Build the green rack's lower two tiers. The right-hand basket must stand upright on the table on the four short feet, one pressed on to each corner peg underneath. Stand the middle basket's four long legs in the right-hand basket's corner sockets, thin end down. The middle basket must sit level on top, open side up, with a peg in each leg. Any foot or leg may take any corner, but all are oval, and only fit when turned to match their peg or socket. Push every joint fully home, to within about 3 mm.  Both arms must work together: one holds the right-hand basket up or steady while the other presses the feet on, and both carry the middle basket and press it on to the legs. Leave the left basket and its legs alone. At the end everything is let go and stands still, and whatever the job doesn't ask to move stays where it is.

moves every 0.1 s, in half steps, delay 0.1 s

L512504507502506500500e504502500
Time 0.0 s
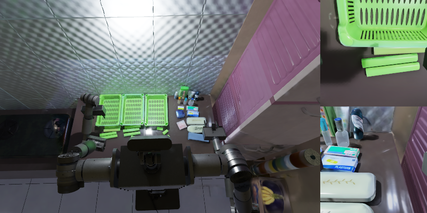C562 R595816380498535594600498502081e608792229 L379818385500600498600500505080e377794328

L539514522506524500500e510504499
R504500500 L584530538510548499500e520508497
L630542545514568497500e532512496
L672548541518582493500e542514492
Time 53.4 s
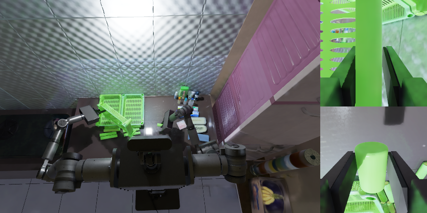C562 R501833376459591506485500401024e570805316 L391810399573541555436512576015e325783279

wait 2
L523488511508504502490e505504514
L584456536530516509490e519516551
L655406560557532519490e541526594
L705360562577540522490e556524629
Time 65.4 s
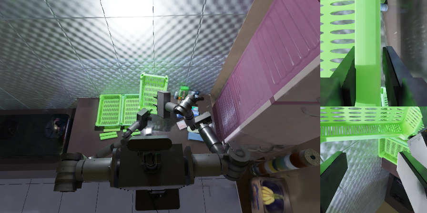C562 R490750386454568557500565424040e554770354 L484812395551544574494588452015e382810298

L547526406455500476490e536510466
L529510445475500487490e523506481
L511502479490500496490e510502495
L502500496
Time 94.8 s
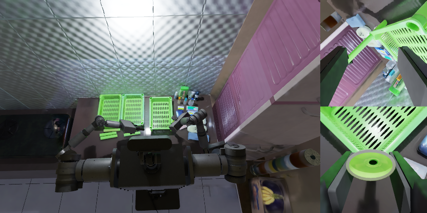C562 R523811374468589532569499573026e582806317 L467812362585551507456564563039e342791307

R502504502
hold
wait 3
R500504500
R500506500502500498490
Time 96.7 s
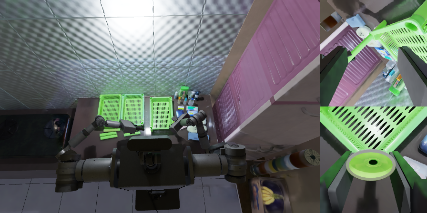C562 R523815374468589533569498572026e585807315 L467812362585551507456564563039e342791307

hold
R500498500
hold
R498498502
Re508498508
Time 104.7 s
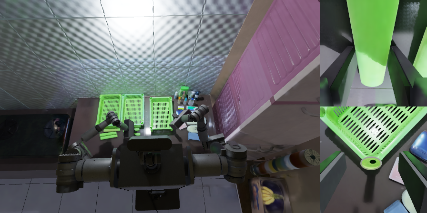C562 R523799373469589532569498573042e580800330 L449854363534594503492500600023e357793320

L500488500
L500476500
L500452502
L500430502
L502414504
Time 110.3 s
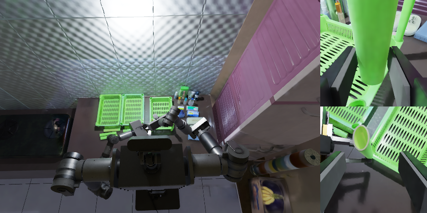C562 R489786365474588540585501553042e555783345 L485815370580535548552499414023e395812263

R490494498e490492503
hold
hold
hold
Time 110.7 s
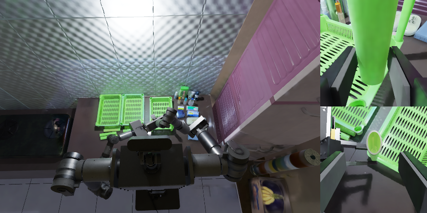C562 R487785365475587542586499552042e552780346 L485815370580535548552499414023e395812263

hold
R498510504500500500491 L500500500500500500478
R498522510500500500491 L500500500500500500478
R498524510 L500500500500500500479
R497526512 L500500500500500500479e479502511
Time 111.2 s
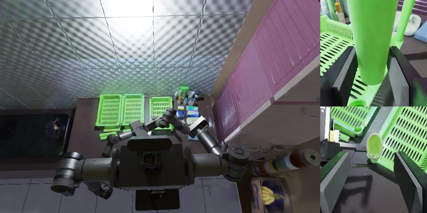C562 R486787366475587542586499552035e553781345 L485815370580535548552499414022e395812263

R495526512 L500500500500500500479e475502513
R496526510e516504505 L498504498
R498520506e512500507
R499518510
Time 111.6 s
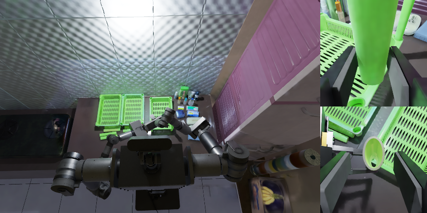C562 R485792368475587542585500552034e556784345 L485816370580535548552498414022e393812263

R495520512
R498518508
R500512504 Le483500511
R500510504 Le483500511
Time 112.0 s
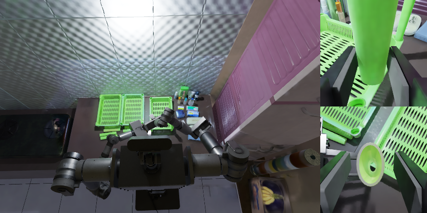C562 R484795370475587542586499552034e558784345 L485815370580535548552498415022e392812264

R500506502498500498466
R500504500498500498466
R498500502500500500482
R500500500500500500483
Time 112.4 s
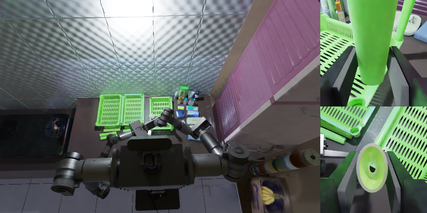C562 R484796370476588541585499552019e558785345 L485816370580535548552498415022e391812264

R500500500500500500483
L500500500500500500517
L500500500500500500517
L500500500500500500509
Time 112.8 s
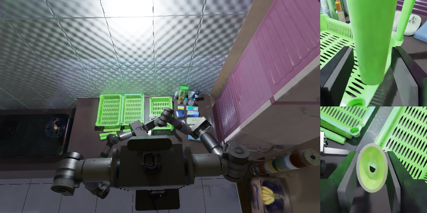C562 R484796371476588541585499552019e558785345 L485816370580535548552498415034e390812265

hold
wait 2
R504494500 L494494496
R506488502 L486488491
R508474506 L469472480
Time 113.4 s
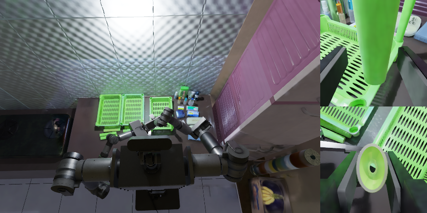C562 R485796371476588541586499552019e558784345 L485814370580535548552499415039e389812264

R510460508 L453458472
R504474506 L469476482
R498492502 L490496496
hold
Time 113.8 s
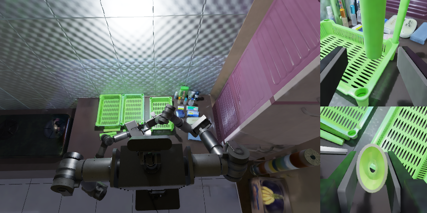C562 R486791372476588541586499551019e557782347 L478808366580534548552499414039e386812262

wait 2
R500498506e502500500
R501498520500498500490e504500502
R502498542500496500490e508500502
R505498562498494500490e510500504
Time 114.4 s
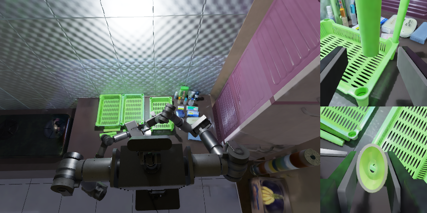C562 R486791374476588541585499553019e558782347 L478808366580535548552499414039e386812262

R512500581496494502490e514500505
R521502595498494502490e518500507
R533506608498492500490e518498507
R542512614498492500490e520498509
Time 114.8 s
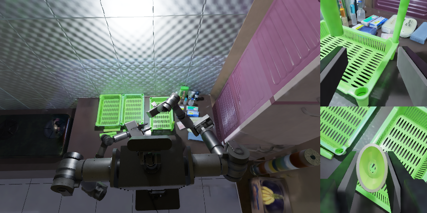C562 R488790393472588539581499559019e560781349 L478808366580535548552499414039e386812262

R550516615498492502490e522498509
R560522615500490502490e524498509
R567526611500492502490e524498509
R571534602500492500490e522496509
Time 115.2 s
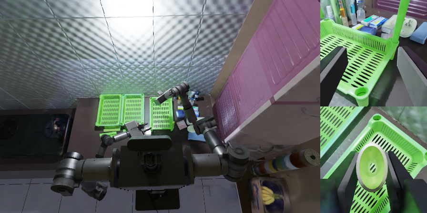C562 R499793418469588536575499566019e565780351 L478808366580535548552499414039e386812262

R572538592500492500490e522496507
R568536578502492500490e522498507
R563534563502492500490e520498505
R552530549500494500490e516498505
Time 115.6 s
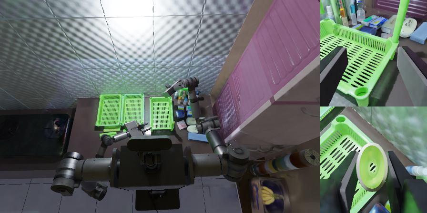C562 R513800437466587536569498572018e569780352 L478808366580535548552499414039e386812262

R538524532e512500503
R523514517500498500490e506502500
R510506506e502502498
hold
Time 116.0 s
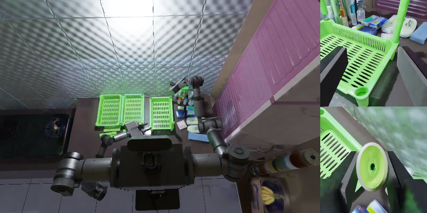C562 R520804443465587535567498574018e571779353 L478808366580535548552499414039e385812262

hold
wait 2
R498502500 L500500500514508509500
R498504500 L500500500529514517500
R500504500502502500490 L500500500547520528500
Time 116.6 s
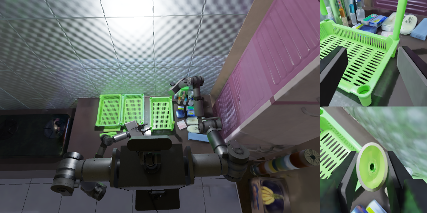C562 R520804443465587535567498574018e571779353 L478808366580535548549507413039e382811263

R500506500 L500502500560526539500
R498506498 L500502500564530541500
R498506498 L498502498566530539500
R500506500 L496504498564530539500
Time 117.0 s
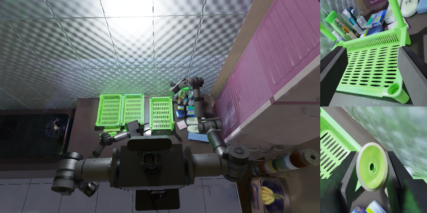C562 R520806443465587536568497573018e571780352 L478808366580535549523557421039e370810271

R500506500500502502490 L498504498562528539500e454484538
L498502502537516524500e487496511
R498504498 L500500500535516522500
R498504500 L500498500556524533500
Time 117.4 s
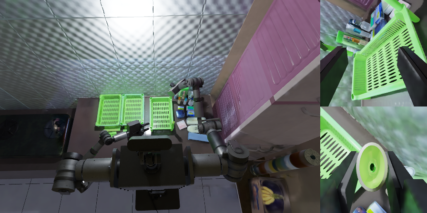C562 R520807443465587536569498573018e571781352 L478809366580535548494585448039e360807278

L500500498537518522500
R500504498 L498502500535516522500e494496508
R500504498502502500490 L498500502556524535500e494496510
R498504500 L500498500537516522500
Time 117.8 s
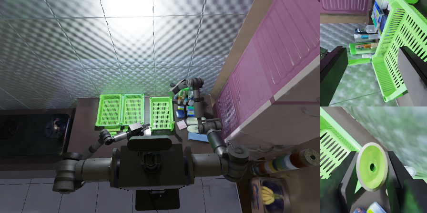C562 R520807443465586536569497572018e571781351 L478809366580535549468594485039e355804283

R498504500 L500500498535516522500
R500504500 L500502500552524533500e483490521
R500504500 L500500502537518522500e500500502
R498504498 L500500502525510515500
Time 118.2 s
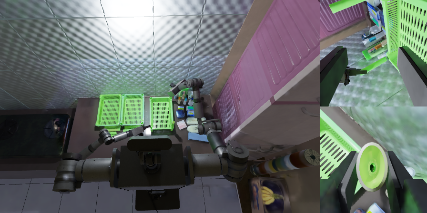C562 R520808443465586537569497572018e571782351 L478809365580535548451585520039e352803287

R498506498 L500500500529512517500
R500504500500502500490 L500498498517508511500
L500500500504502502500e513508487
Le515510483
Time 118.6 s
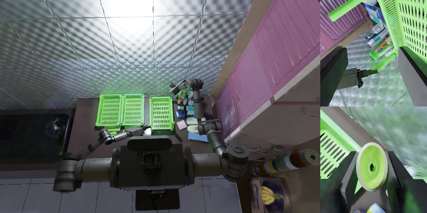C562 R520809443465586537570497571018e571782350 L478809366580535548445576536039e351802288

hold
hold
hold
R496502498
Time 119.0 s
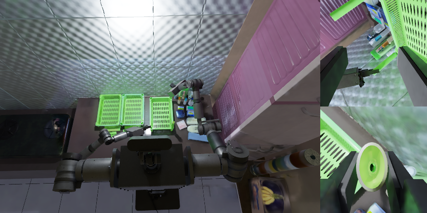C562 R520809443466586537570497571018e571782350 L478808365580535548446576536039e352803286

R494502498500498502490
R496500498
hold
hold
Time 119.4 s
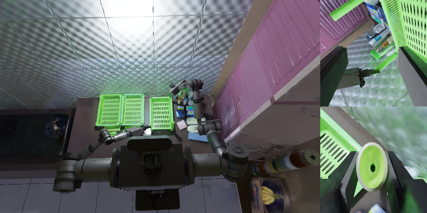C562 R520809443465586537570497572018e571783350 L478808365580535548446576536039e352803286

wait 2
R502502500
R504502498
R506502498
R504502500500502498490
R502504500
R498504500
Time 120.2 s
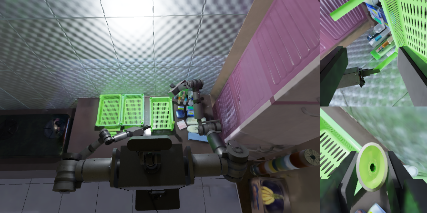C562 R520809443465586537570497571018e571783349 L478808365580535548446576536039e352803286

R500504500
R500506500
R500506500
R500506500
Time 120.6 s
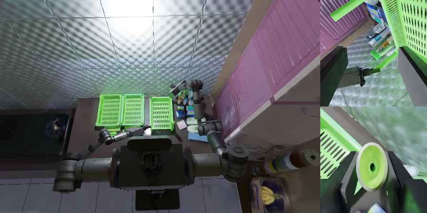C562 R520810443465586538570497571018e571783349 L478808365580535548446576536039e352803286

R500506500
R500504500
R500506500
R498506500
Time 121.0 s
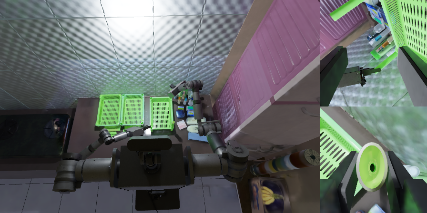C562 R520811443465586538570497571018e571784349 L478808365580535548446576536039e352803286

R500506500
R500502500
hold
hold
